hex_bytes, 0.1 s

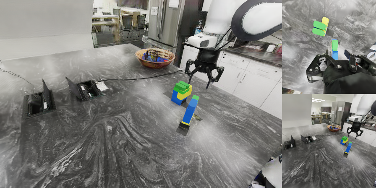R 266 300 509, -1 100 0, 85 1 -52, 71. Camera 488, 2 58 82, 100 -4 0

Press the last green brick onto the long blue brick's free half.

8008007F9800800800336
